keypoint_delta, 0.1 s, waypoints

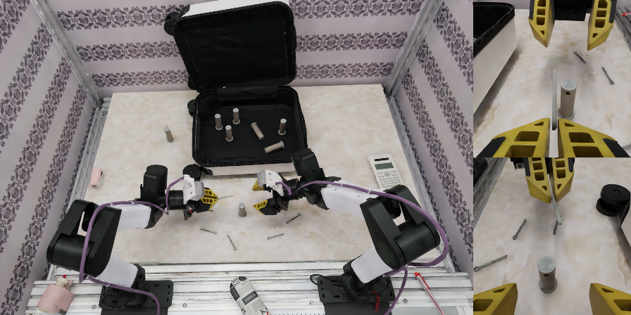R 21 873 415, -90 44 2, 1 -1 100, 50. L -105 879 414, 94 30 14, 14 3 -99, 3. Camera 977, -4 84 54, 100 4 0

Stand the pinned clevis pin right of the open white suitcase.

R501512498502498486498502495 L492522493500493515500494506
